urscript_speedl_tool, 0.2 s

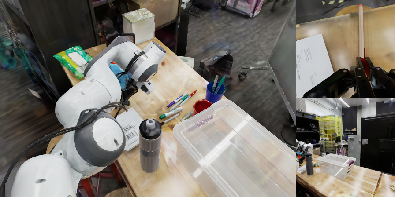R -149 749 656, -57 81 -14, -27 -2 96, 11. Camera 772, 0 73 68, 100 0 0

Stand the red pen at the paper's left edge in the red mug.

speedl(in_tool([0.042, 0.000, -0.081, 0.00, 0.00, 0.00]), a=5)
rq_move(254)
